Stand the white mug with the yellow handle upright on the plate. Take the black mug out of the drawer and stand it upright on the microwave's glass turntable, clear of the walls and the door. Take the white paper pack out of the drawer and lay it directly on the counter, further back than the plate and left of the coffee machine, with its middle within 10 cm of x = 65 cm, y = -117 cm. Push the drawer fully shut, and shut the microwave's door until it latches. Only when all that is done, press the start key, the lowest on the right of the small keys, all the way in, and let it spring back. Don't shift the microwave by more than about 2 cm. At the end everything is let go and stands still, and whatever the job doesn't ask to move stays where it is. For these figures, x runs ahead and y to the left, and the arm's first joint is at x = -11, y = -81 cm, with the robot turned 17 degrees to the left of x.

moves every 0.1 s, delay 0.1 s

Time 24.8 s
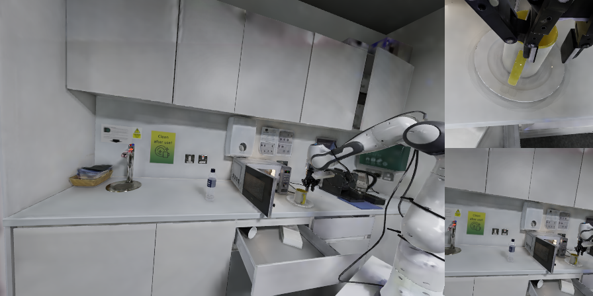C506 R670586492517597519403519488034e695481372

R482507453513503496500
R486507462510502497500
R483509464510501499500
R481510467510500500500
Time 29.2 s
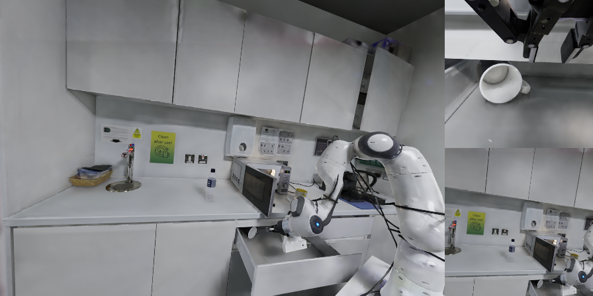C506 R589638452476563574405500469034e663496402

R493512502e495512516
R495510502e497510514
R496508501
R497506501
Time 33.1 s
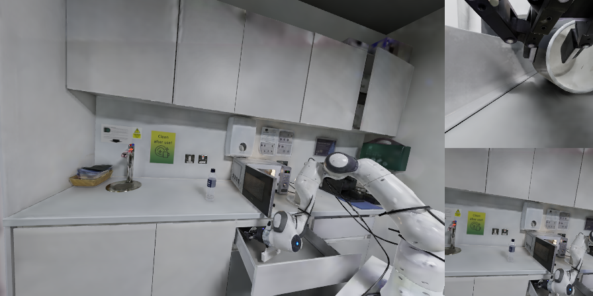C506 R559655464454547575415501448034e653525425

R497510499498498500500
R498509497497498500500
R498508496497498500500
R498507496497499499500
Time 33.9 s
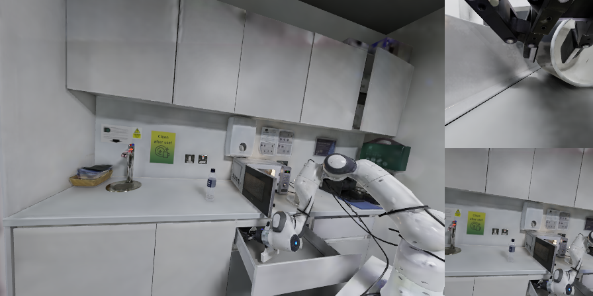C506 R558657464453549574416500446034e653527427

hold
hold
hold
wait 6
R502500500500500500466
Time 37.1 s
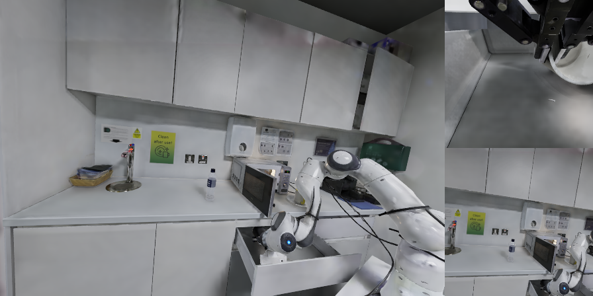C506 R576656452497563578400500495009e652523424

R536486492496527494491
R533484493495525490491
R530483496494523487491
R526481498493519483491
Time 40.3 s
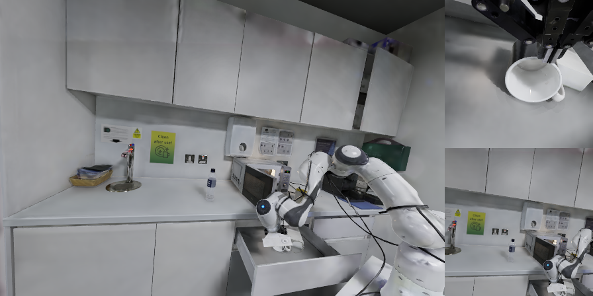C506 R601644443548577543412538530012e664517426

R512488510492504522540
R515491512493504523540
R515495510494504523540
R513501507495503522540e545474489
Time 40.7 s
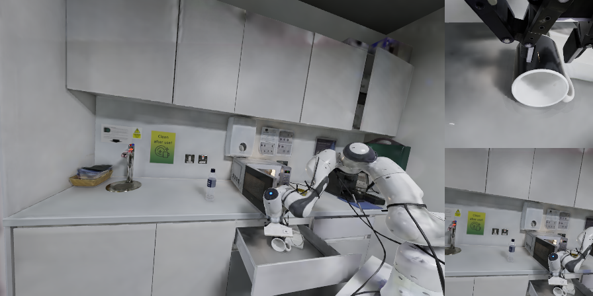C506 R603642448532589533408521533048e677513428

R510504504495503519539e536479489
R508503505497502516530
R505500504499501511521
R503499505499501510512
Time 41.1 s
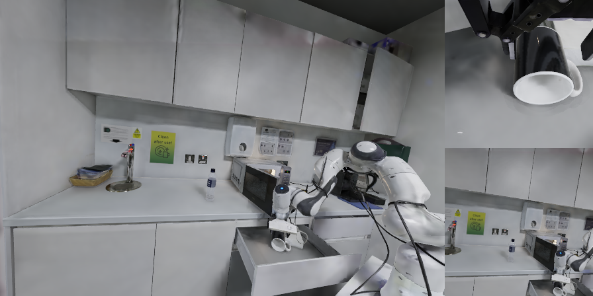C506 R605645450518595527407508535085e688511429

R502500505499502511500
R502501507499502512500
R504502509499502512500
R504501509499502510500
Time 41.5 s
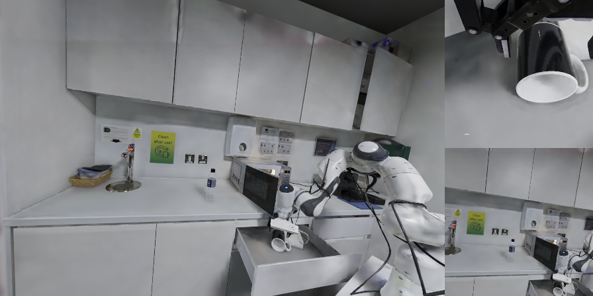C506 R605646450510596525407501537087e692511429

R503500507499502508500
R500498505500501506500
R498497504500501504500
R498497503501500504500
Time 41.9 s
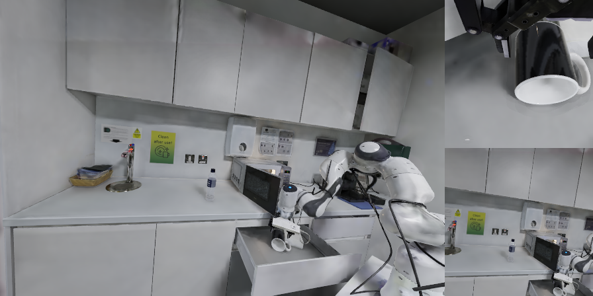C506 R606647451507597523407498538087e695511429

R498497503501500504500
R499497504501500503500
R501496504
R502496504
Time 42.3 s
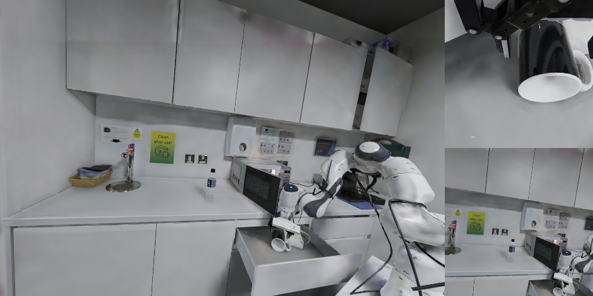C506 R606647451504597523408495538087e695510429

R501496504
R500496503
R499497502
R499498501
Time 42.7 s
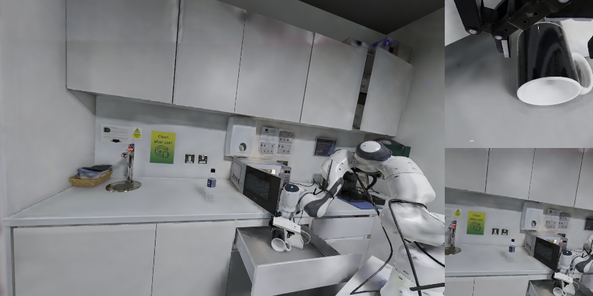C506 R606646452504597524408494538087e695509428

R498499501
R498499500
R498499500
R498499500
R498499500
R498499500
R498499500
R498499500
R498499500
R501504499503500504500
R504508497505500507500
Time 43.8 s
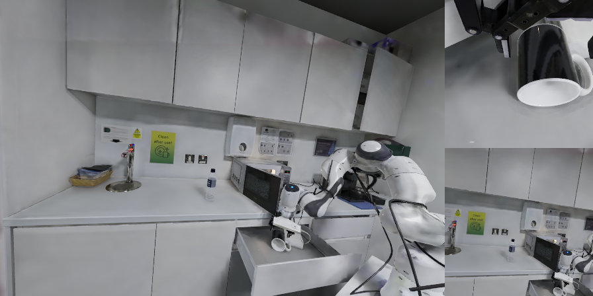C506 R606646452503597525408493538087e695509428

R507510496506500508500
R511513495504500506500
R513515493501500503500
R512517492
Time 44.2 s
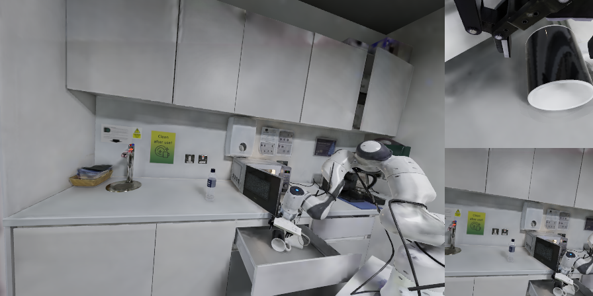C506 R605647454496595532409483537087e696509428

R510517492
R508518491499499500500
R506517489
R505516487
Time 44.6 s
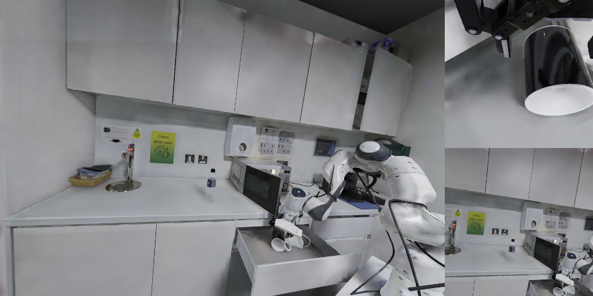C506 R606648456495594533409482537087e696509428

R504514486497499500500
R504514486497499500500
R504513486497499500500
R504513486497499500500
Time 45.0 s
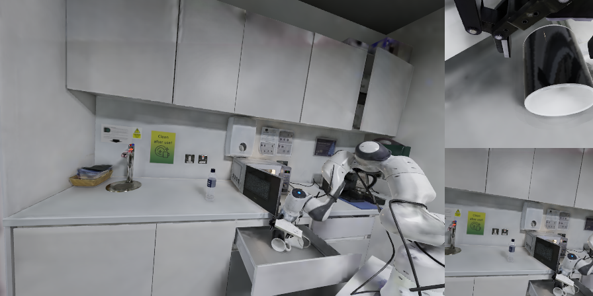C506 R606649456495594534409482537087e696510428

R504512487497499500500
R502509490
R501505495
R500502498
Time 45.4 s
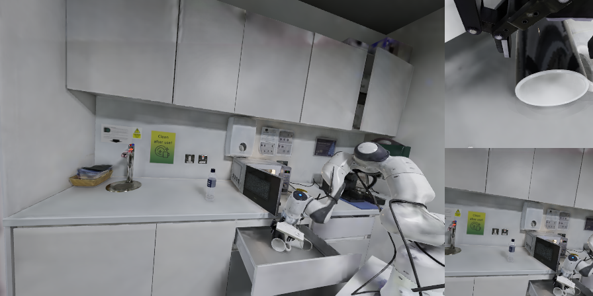C506 R607652453495595531409483537087e696511429

hold
R500498502
R500498502
R500498502
R500498502
R500498502
R500498502
R500498502
R500498502
R500498502
hold
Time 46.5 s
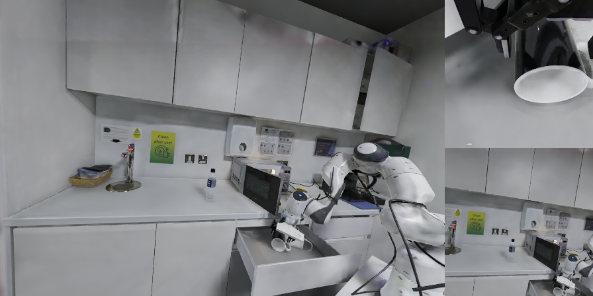C506 R607652453495595531409483537087e696511430

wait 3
R500505502
R500510504
R500510503
R500515503
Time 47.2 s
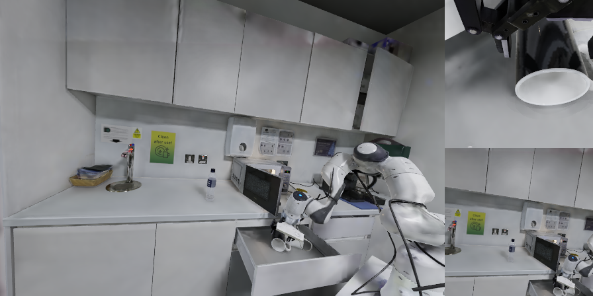C506 R608652454494595532408483536087e696512430

R498517502
R496519502
R495517500
R494517500
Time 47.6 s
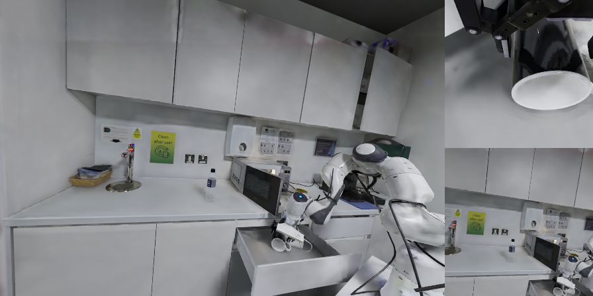C506 R608654455495594532408482536087e696513431

R495518500
R495519501
R496520501
R496517500
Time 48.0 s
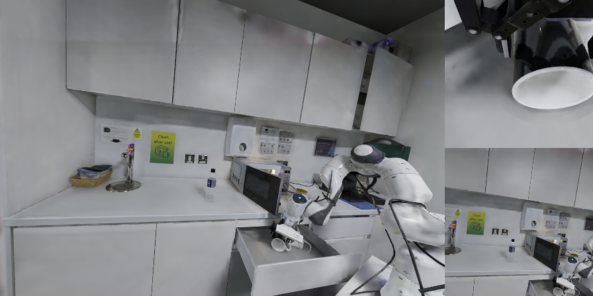C506 R608657456494594532408482536087e696515432

R496514498
R496512498
R496511497
R497510498
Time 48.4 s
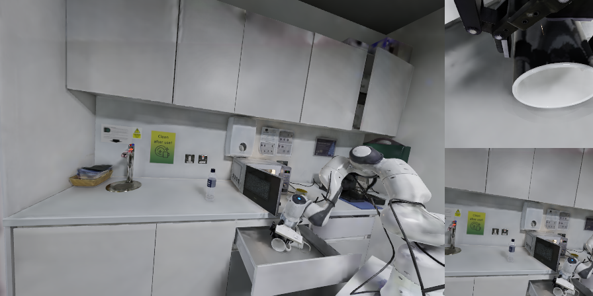C506 R608658456494595532408482536087e695516433

R497510497
R497509498
R498507499
R499504500
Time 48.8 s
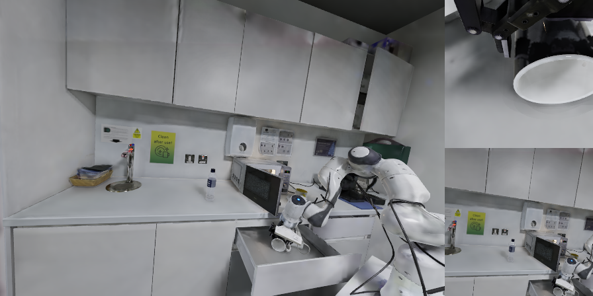C506 R607660456494595531408482536087e695517434

R501502500
hold
hold
hold
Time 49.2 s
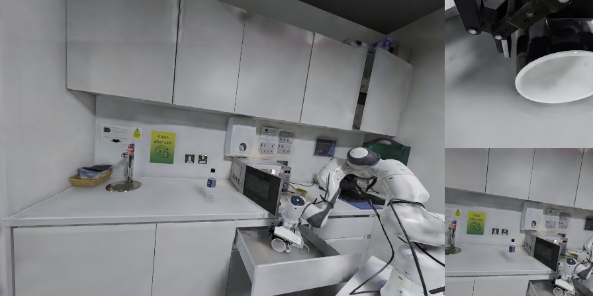C506 R607660456494595531409483537087e695518435

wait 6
R501499499500500500460
R501499499500499500460
R501500499500500500460
R502499498499500500460
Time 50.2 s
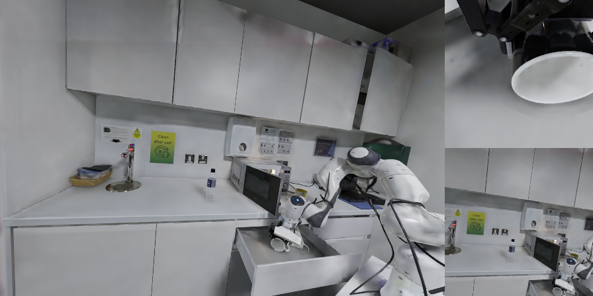C506 R607660456495595532409483537080e694518435

R501498499499499500460
R501498499499499500460
R501498499
R501498499
R501498499
R501498499
R502491493
R502485487
R505476482500497499490
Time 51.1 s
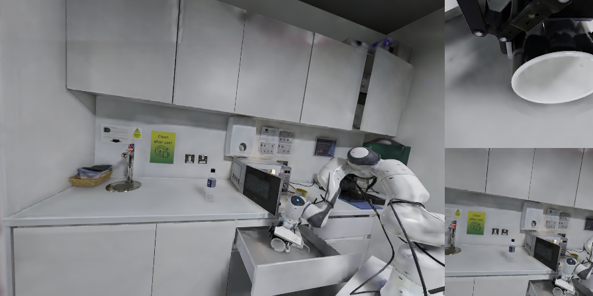C506 R607660454495595531408483536080e695517434

R508469481501494498490
R516463484503488496490
R523461486504482494490
R527460487505478493490
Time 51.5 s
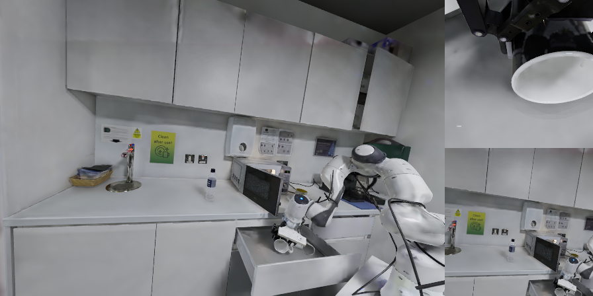C506 R609654448494595530405485528080e698512430

R530461487505477493490
R530461487505476493490
R530462486505475492490e490441427
R523471492505482494490e485453439
